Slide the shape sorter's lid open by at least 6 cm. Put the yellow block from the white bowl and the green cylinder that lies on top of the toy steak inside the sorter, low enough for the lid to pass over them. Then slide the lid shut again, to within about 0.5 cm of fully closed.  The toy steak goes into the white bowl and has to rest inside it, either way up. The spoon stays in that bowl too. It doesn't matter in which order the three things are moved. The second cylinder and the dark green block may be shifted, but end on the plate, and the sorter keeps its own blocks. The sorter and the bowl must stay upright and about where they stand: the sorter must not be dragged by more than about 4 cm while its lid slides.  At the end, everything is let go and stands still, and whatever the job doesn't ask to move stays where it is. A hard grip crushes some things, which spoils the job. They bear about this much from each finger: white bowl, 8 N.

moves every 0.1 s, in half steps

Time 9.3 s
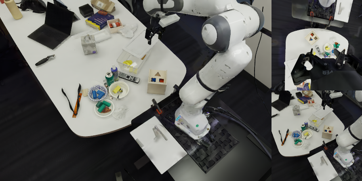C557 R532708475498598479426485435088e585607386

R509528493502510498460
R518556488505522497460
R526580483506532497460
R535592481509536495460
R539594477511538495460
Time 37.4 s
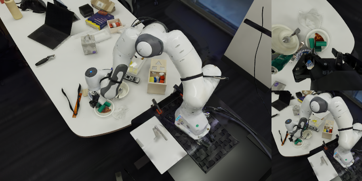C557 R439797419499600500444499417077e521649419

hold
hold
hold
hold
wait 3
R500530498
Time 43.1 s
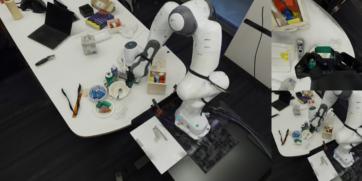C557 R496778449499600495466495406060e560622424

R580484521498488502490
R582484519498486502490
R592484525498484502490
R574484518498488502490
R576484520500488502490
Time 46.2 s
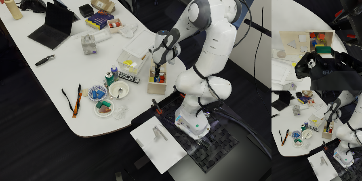C557 R542777469498600491487491401060e582618423

R503498496
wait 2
R497504504
R497504504
R495504503
R495504503
R495504503
R495502503
R495502503
R495532503
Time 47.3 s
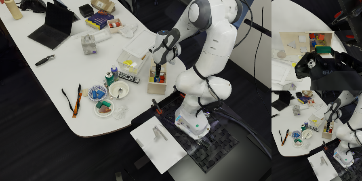C557 R542776469499600491487491401060e582618423

R495562503
R495588505
R491604505
R489606505
R489590507
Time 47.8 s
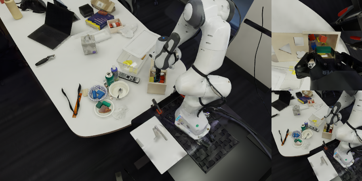C557 R543790468498600490488490401060e581625433

R491574507
R493546509
R495526509
R495512509
R497504508505504497490
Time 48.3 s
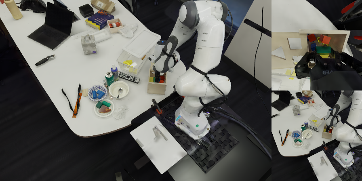C557 R542797469497599490488489401060e578632440

R497502506
R498502502
R498502500502502498514
R500502500500502500510
R502502500500500500510
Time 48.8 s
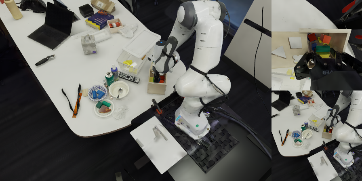C557 R541797469499600491487491401068e576632440

hold
hold
hold
hold
hold
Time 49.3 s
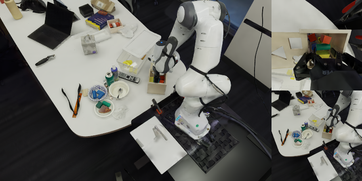C557 R542797469499600491487491401070e577631439

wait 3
R500454500
R500408500
R506370515500500500460
R521344523501498496460
R537374541503498492460
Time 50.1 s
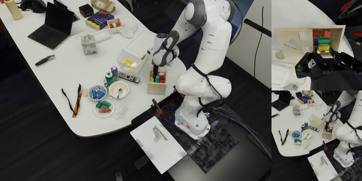C557 R539783475496600492485492401052e582625433

R543416552505496493460
R539456554505496493460
R527480540501496496463
R519492541500496498473
R517496541500496498483
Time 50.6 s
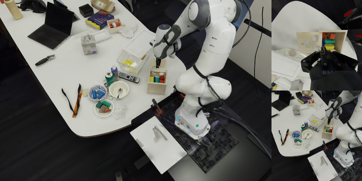C557 R544775486498600498485498401004e584620426

R515500538500496498493
R514504534
R510504528499496496500
R509504523499494496500
R505502519499494496500
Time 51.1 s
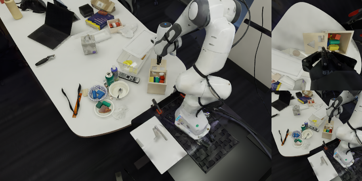C557 R546775492498600500485500401000e585622429

R506502517497494495500
R506502515497496495500
R506502517499496496500
R505502511498494498500
R503502505496494497500
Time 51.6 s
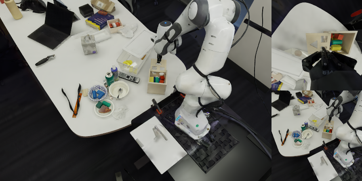C557 R546775496498600501484501401000e585623430

R502500498496494497500
R503500496496494497500
R503500496496496497500
R503500494496496497500
R503500496
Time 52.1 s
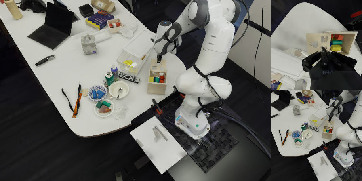C557 R547775496499600501486500401000e585623430

hold
hold
hold
hold
hold
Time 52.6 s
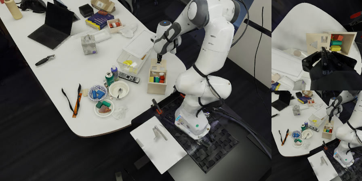C557 R547775496500600500487500401000e585623430

hold
hold
hold
R504502529
R510506558
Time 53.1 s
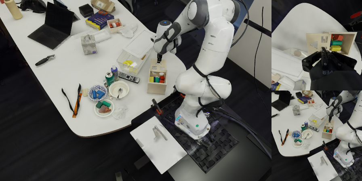C557 R547775497500600500486500401000e585624431

R513512583
R513520597
R511528600
R509534600498498500500
R504554589
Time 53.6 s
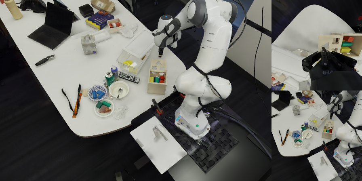C557 R551777513500600500487500401000e586630438

R503572579
R500572559
R499572538
R501566524
R499546506
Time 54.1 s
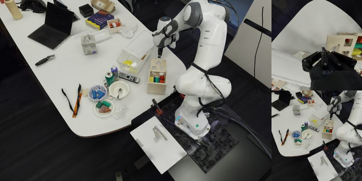C557 R551788520500600498486498401000e586639446

R497528494
R493514465506498501500
R490504438506500501500
R492502424506500499500
R493496404
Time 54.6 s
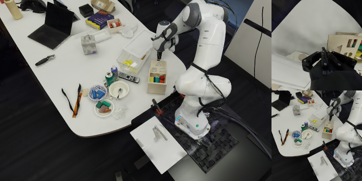C557 R549792514499600498489497401000e585640447

R494490394504502499500
R494484398504504499500
R495482400504504499500
R497482403506504499500
R498484411506504499500
